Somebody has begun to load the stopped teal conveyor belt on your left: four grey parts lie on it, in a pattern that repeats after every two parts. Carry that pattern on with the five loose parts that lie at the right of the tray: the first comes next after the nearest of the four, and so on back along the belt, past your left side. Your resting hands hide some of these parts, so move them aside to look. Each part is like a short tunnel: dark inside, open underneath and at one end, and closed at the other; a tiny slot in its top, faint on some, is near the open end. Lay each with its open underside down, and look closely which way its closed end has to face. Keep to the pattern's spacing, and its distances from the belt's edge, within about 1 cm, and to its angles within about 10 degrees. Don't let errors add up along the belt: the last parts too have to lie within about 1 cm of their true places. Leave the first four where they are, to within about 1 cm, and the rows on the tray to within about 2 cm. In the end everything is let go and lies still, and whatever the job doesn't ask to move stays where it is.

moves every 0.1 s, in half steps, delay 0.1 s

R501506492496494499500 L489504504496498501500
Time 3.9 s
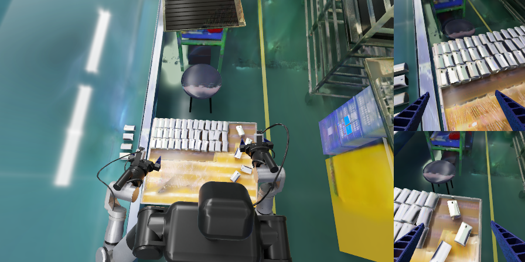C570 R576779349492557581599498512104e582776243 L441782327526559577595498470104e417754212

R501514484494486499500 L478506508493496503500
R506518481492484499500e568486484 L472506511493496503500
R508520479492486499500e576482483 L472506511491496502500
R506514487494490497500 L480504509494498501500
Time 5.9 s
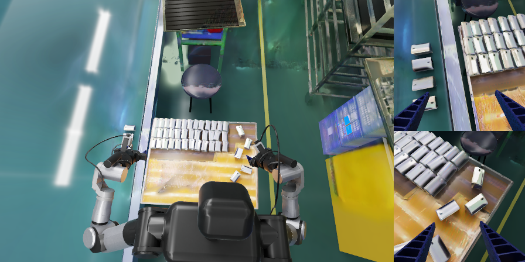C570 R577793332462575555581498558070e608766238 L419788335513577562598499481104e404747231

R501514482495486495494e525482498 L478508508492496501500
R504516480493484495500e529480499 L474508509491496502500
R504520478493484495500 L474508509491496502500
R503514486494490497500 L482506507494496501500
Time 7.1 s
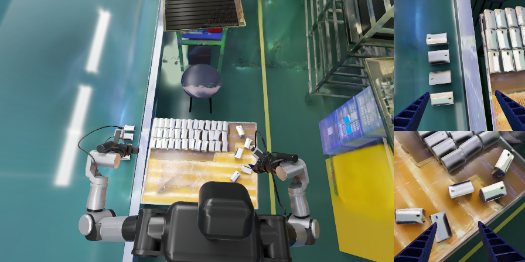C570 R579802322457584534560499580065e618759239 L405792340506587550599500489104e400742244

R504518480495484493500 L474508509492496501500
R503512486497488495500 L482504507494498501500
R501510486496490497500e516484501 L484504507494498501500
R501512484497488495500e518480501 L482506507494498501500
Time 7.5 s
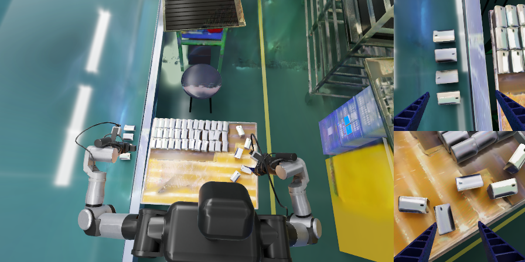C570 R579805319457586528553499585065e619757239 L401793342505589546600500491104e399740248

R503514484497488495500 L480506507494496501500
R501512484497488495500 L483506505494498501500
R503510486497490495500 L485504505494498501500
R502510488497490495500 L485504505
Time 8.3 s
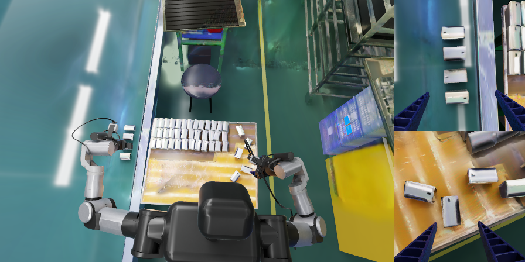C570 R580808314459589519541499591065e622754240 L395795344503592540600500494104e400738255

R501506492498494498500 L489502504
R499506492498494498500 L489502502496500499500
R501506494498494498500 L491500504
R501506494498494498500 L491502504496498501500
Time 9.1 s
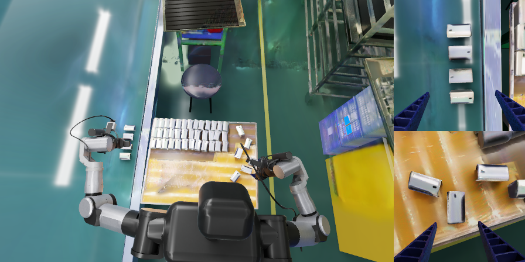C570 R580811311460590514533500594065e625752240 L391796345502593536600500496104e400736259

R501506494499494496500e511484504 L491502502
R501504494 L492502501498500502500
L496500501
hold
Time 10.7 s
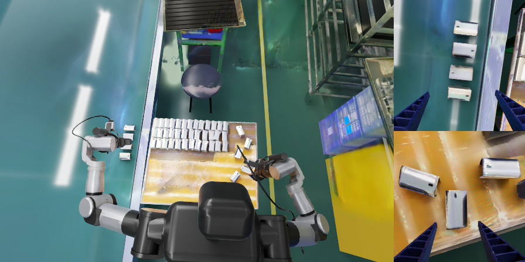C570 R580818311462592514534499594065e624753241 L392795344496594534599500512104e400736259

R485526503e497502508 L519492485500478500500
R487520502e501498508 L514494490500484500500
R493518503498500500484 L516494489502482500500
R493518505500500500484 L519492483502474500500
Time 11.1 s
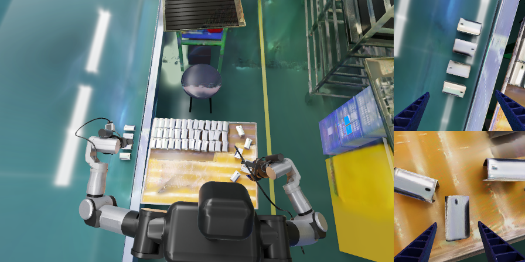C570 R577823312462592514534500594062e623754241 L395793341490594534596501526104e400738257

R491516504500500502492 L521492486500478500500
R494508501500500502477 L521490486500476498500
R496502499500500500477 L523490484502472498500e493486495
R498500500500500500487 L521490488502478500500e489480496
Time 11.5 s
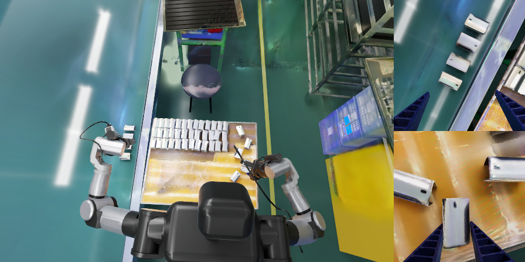C570 R577826312462591514534500594038e622754242 L398791338484593532589500545104e400739256

R498502500500500500493e509490506 L517492485500478502500
R498502500500500500493e509488506 L522492482500474500500
R498502498500498500493 L523490488502478500500
R498490498 L520494489502482500500e489470504
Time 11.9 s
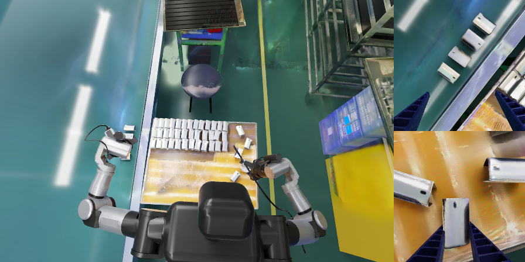C570 R576826313462591514534499594035e623753243 L402789335478593529579501561104e399736257

R500478498 L518494491502482500500e485460503
R502472502 L512494488500484502500
R500474502 L516494489500486500500
R500482502 L511494496500490500500e491472504
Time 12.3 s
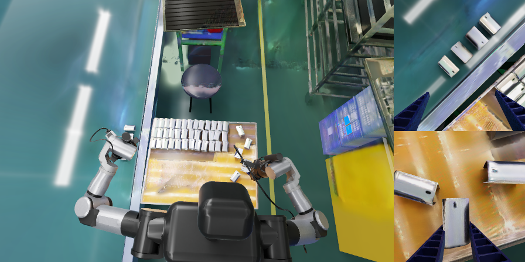C570 R576821312462591514534500594035e624752243 L405787332473593526569501572104e398731258

R500484502 L509498496500492500500e489462504
R500482502 L505498497500494500500
R499480504 L509500496500496498500
R500482502 L507498497500494500500e493474503
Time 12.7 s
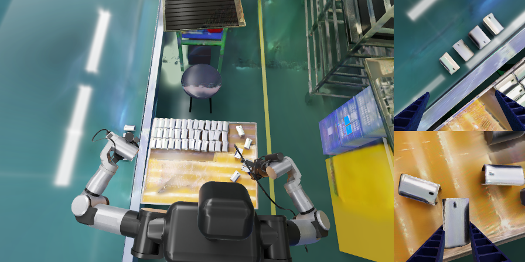C570 R576819312462591514534500594035e625751243 L406787332472593524566501575104e397727259

R500484502 L507498497500494500500e493466505
R500486502 L506496499
R500488502 L507498497500496498500
R500488502 L507498497
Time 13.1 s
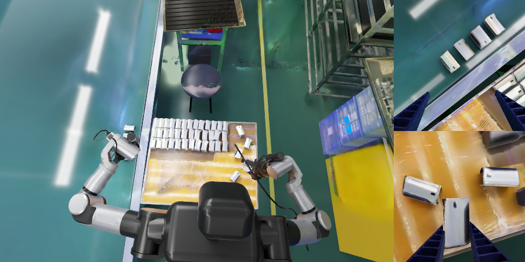C570 R576816312462591514534500594035e625750243 L406787331471593523563501577104e396723259

R500488502 L507498497500496500500e495474503
R500488502 L506498499502496500500e495468503
R500488502 L504498499502496500500
R500488502 L507502497
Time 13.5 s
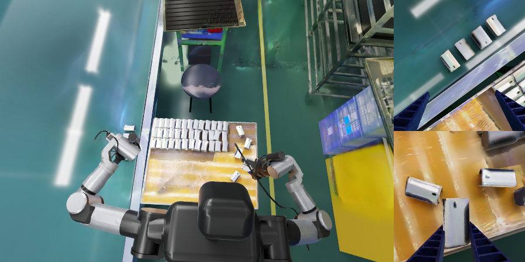C570 R576814312462591514534500594035e626749244 L407786330470593523560500580104e395719260

R500488502 L507500497500496500500
R500488502 L507500497e499482506
R500488502 L507500497500496498500e499478506
R500488502 L505498497
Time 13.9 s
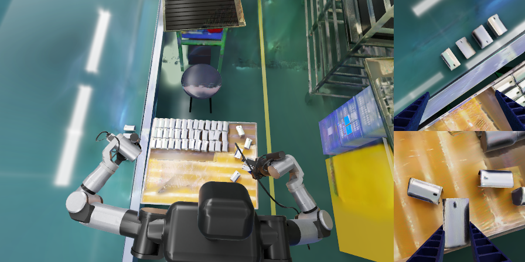C570 R576812312462591514534500594035e626749244 L408786330469593522558500581104e395718260

R500490500 L506500499
R500494502 L504500501
hold
hold
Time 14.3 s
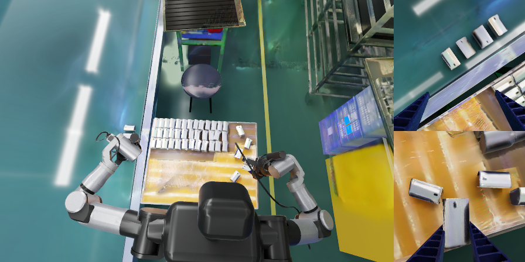C570 R576811312462591514534499594035e627748244 L408786330469593522558500582104e395717260

hold
hold
hold
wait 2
R488500500500502500490
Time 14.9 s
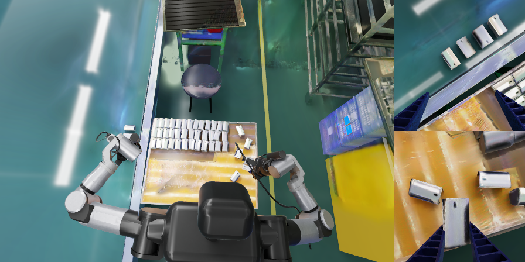C570 R576811312462591514534499594035e627748245 L408786330469593522558500582104e395717260

R476500500
R470500499500502500490
R470500499500504500490
R470500499 Le499484504
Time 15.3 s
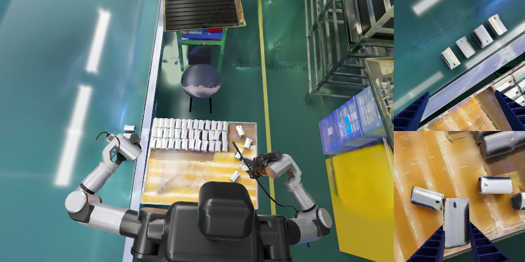C570 R572811313462591515536500593035e626749246 L408786330469593522558500582104e395716260

R470500497500502500490 Le499480504
R470500497500504500490
R476500498
R476498500500502500490
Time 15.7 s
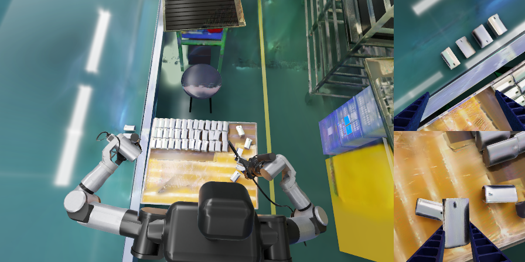C570 R566811312463591516539500592035e623752248 L408786330470593522558500582104e395715261

R474500499
R468500498500502500490
R470500499
R470498499500504500490 Le501486504
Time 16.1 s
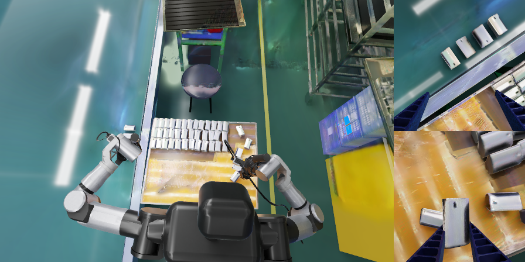C570 R561811312463591517541500591035e621754250 L408786330470593522558500582104e395714261

R470498499 Le501486504
R468500498500502500490
R478500498
R478500498500502500490
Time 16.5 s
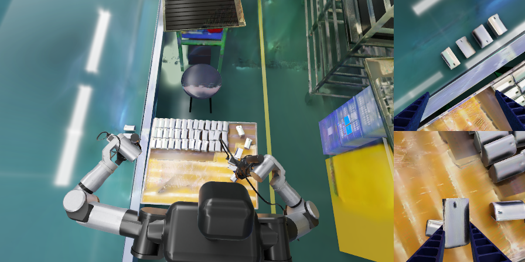C570 R555811312464591517544500590035e618757252 L408786330470593522558500582104e395713261

R474500499500504500490
R468498498502504500490
R470498499e493500517
R470500499500502500490e494498521
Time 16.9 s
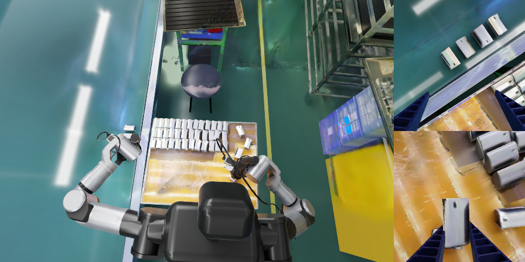C570 R550811312464591519546500589035e615759254 L408786330470593522558500582104e395713261

R471500501
R470500499500502500490
R478500498
R476500498500504500490
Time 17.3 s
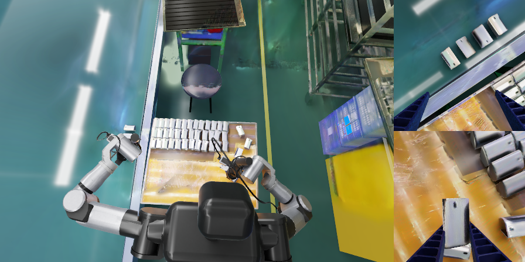C570 R544811312464591519548500588035e612759258 L408786330470593522558500582104e395713261

R474498499
R468498498500502500490e490496523 Le501490504
R470500499500504500490e493494525 Le501490504
R471500501
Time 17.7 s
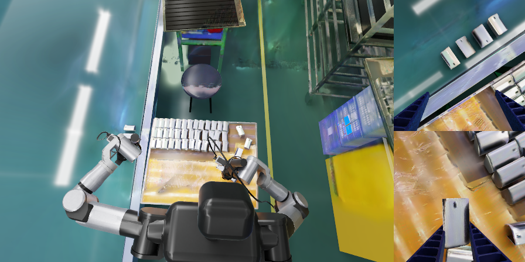C570 R538811311465591521551500586035e609760261 L408786330470593522558500582104e395712261

R472500499500502500490
R472500499500504498490
R478500498
R476500500500502500490e492494519
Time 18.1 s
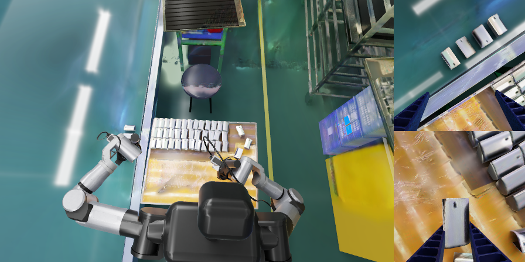C570 R532810311466592521553500585035e605761265 L408786330470593522558500582104e395711261

R476500500e492492521
R471500501502502500490
R470500499502504500490
R472500497500504500490
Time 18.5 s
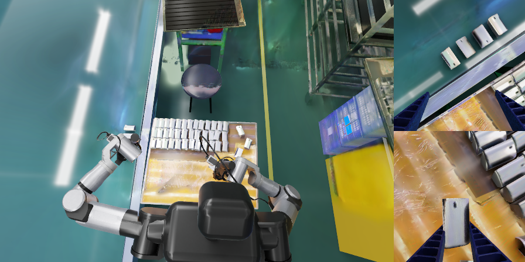C570 R527811311466591523555500583035e603761268 L408786330470593522558500582104e395711261

R472500499500504500490e483494525
R471500501e485490528
R480500500500500498490
R478500500500502500490
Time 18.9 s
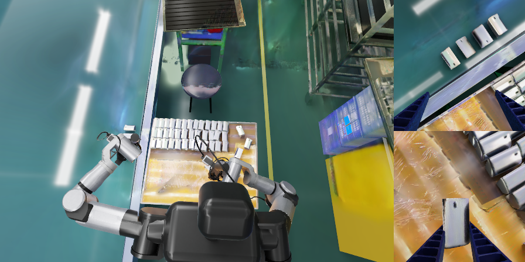C570 R522811311467591523557500582035e599761271 L408786330470593522558500582104e395711261

R474500499500504500490
R470500499500504500490
R472500499500504498490e481490525
R472500499e483486527
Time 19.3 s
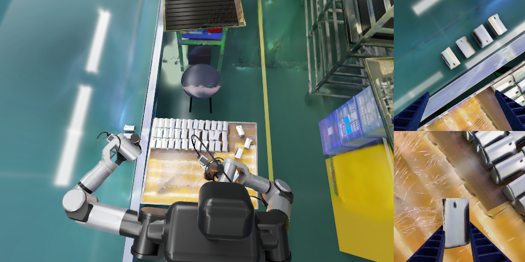C570 R516811311467591524560500580035e594762273 L408786330470593522558500582104e395711261

R471500501502502500490
R470500499500504500490
R478500500
R478500500500502500490e484490519
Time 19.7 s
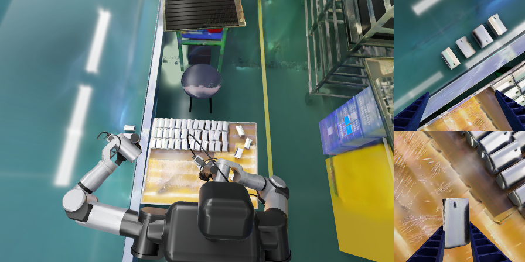C570 R511811311468592525562500579035e589761277 L408786330470593522558500582104e395711261

R476500500500504500490e484488521
R470500499502502500490
R470500499500504500490
R472500499
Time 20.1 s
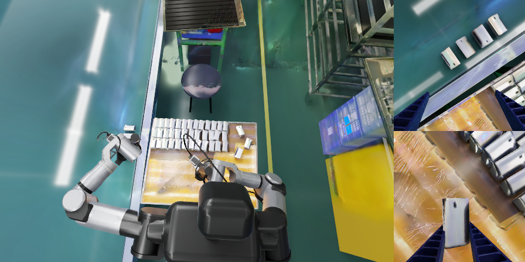C570 R505811310469591526564500577035e585759280 L408786330470593522558500582104e395711261

R471500501500504500490e476486522
R471502501e477482524
R478500500502502498490
R478502498
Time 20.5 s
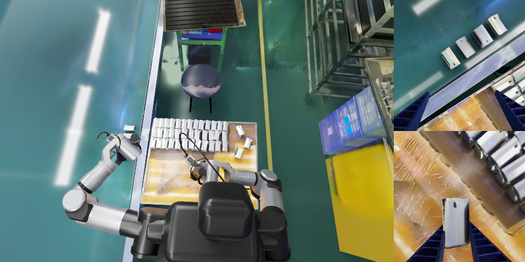C570 R499811310470591527566500575035e579757284 L408786330470593522558500582104e395711261

R476504500500504500490
R471504501500506500490e476482520
R470504499500506500490e475478524
R471504501502504498490
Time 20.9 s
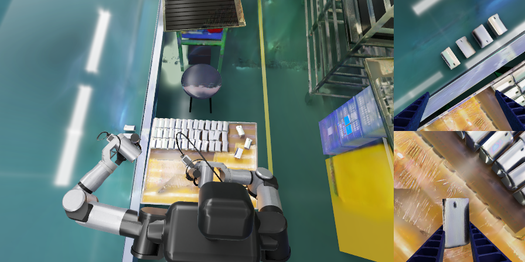C570 R494812310471591528569500572035e574756286 L408786330470593522558500582104e395711261

R476512498500506500490
R480518500
R482524499500506500490e484490509
R482524499500506498490e482486511
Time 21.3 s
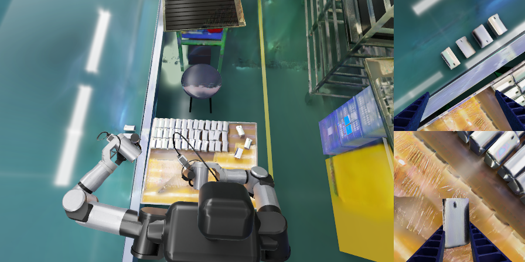C570 R490814310472591529572500570035e570755287 L408786330470593522558500582104e395711261

R488516500
R494518499
R498526502
R498530498
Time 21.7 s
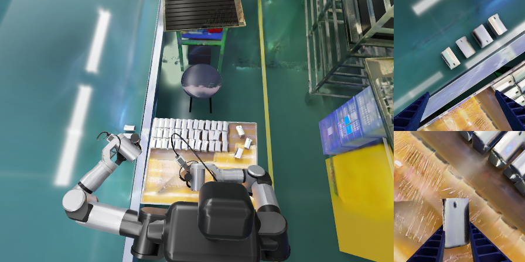C570 R488818310473592530573499568035e568754288 L408786330470593522558500582104e395711261

R498524498e503494505
R498522498e502492509
R504522503
R502516500500500500520
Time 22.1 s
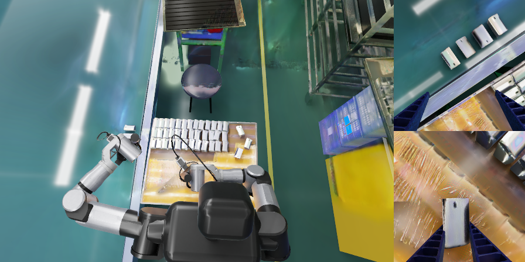C570 R487824310473592530573499569035e568754288 L408786330470593522558500582104e395711261

R502508500500502500520
R500492500500500500514 L509508498498500498500
R500480498e501484514 L517518495497502495500
R500476502e501480518 L517520495495502495500
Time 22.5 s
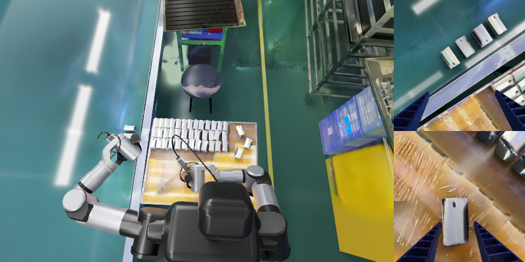C570 R487823310473592529573500568053e568754288 L410787329471593521558500581104e395712261

R502476502500502500500 L517520495496502497492
R504476499500506500500 L519522495498502498492
R502472500500506500500 L521524494496502497500
R502472500500506498500 L521522494496502497500
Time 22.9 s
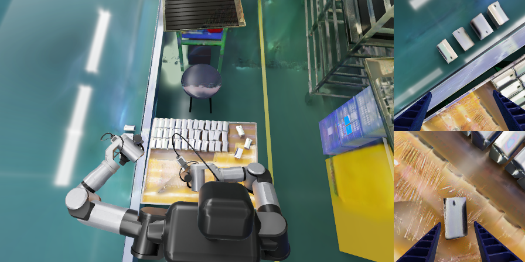C570 R488819310474592530575500566053e568751290 L413791329473594520559500581096e396715262

R502472500498506498500e493478515 L519520495
R509478498498508500505e499480516 L519520495498502498492
R520482502498512498505 L521520494497504495492
R525488496497514495500 L521520496497504495495
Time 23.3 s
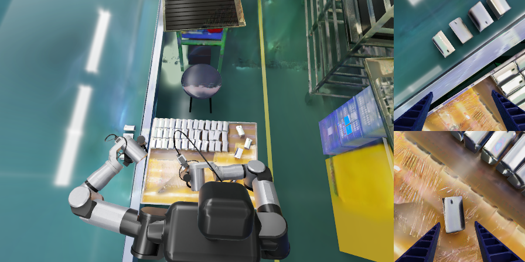C570 R490814310477592530579500561056e568748292 L417795328475595518560500580091e397719263

R521486498496514497500 L523522496
R521486498496514499500 L521520496
R523490498496514499500e512478514 L523518494496502497492
R525494496496514497500e511474518 L523518494496504497492
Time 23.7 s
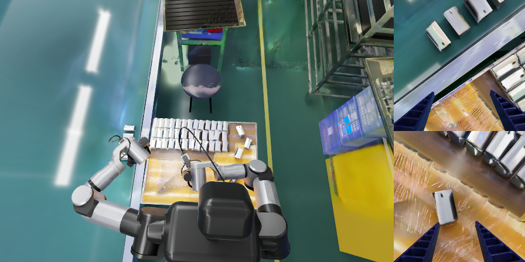C570 R495812309482594530585500552057e569747293 L421799327477596518561500579086e397722264

R526494501499514496500 L523518494496502497500
R527496497496514497500 L524518492496502497500
R525496496496514499500 L523516494
R527496497496514499505e514480513 L523516494498502498492
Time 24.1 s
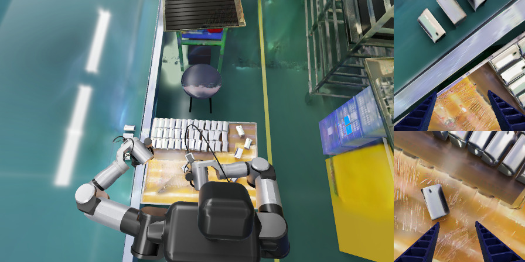C570 R500811309487595529590500543057e571744295 L426803326479597516562500578081e399725266

R527498495496514497505e514474515 L526516493497504495492
R526496501498514498500 L526514493497502495495
R525498494496514499500 L527514495
R527498497494514499500 L525514494498502498500
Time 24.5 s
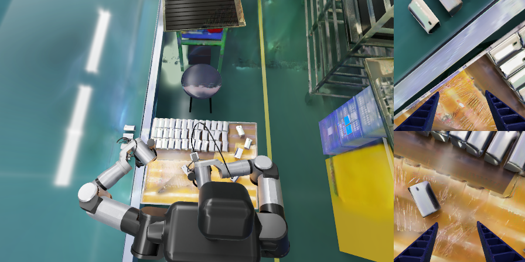C570 R505810308491596528595500533061e574741297 L431806325482597515563500578073e400728267

R527500495494514497500e515480509 L526512493498504498492e506504511
R527500497496514497500e516474511 L528510493498504498492e506502511
R527498499498512500500 L530510493496504497500
R527500497496514499500 L530510493
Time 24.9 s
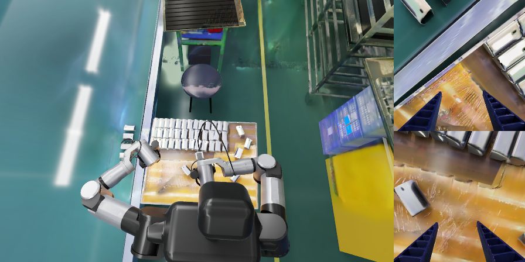C570 R511810308495597525597499522061e577739298 L436808323484598514565500576065e401730269

R525500494494514499500 L526510493496502497500
R525500496496512499500e517482505 L527506495
R527500497498510500500e521478508 L530504493
R527498499498508500500 L530502493498502498500
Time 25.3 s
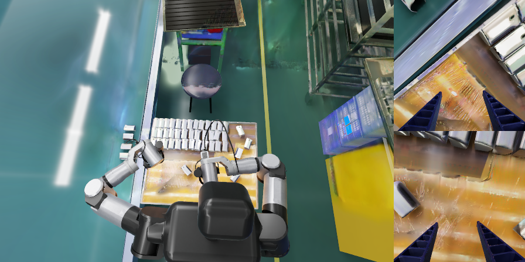C570 R517810307497597523599500512061e581737298 L441809322485598512565500576065e404732271

R525500494496510499500 L530502493e508498514
R525500494496510501500 L530502493e507496516
R527500495498510500500 L530502493498502498500
R527500495498510500500e522482502 L530502493
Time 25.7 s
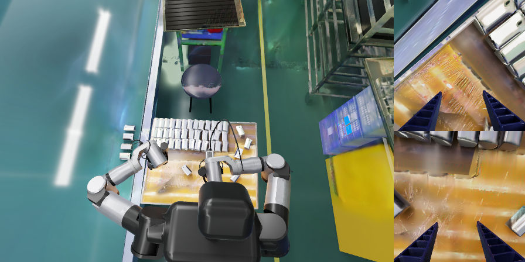C570 R522810306499598521600500505061e586736298 L447810321487598511566500575065e405733274

R517500495498506500500e515478505 L521502494
R520500500498508500500 L523502494498504498500
R523500496496512501500 L528502493
R527500497494516501500 L532500492496504497500e509496518
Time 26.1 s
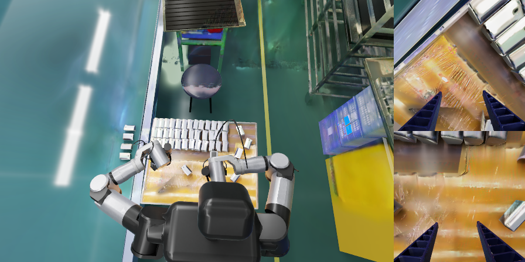C570 R527810306501598519600499498061e590733298 L452810320488599510566500575065e407734275

R523500496496516501500 L530500493e509492520
R523500496496514501500 L525498496498502498500
R525500494496514501500e523486496 L528500493496502497500
R525500494496514501500e523484496 L530500493496502497500
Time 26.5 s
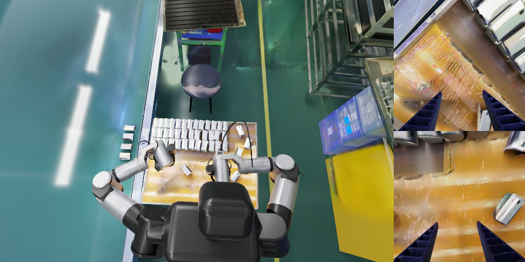C570 R532810305502599516599500487061e595733296 L458810318490599509568500574065e409734279

R527500497496514499500 L530502493498502498500
R527500497496514501500 L530502493498502498500e509494516
R525500496496514501500 L528500493496504497500e509490518
R523500494496514501500 L527498495
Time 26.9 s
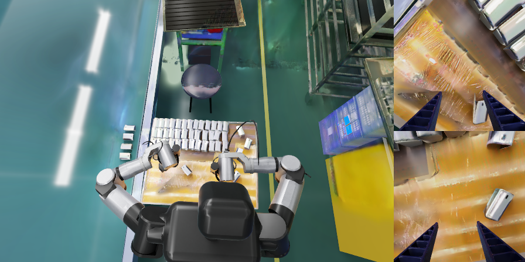C570 R538810305503599512597500477061e600731295 L464810317492599507569500573065e412735281

R523500494496514501500 L527500495498502498500
R525500494496516501500 L530502493496502497500
R525500496495516503500 L528500493496502497500
R525500496495514503500 L528500493e511492516
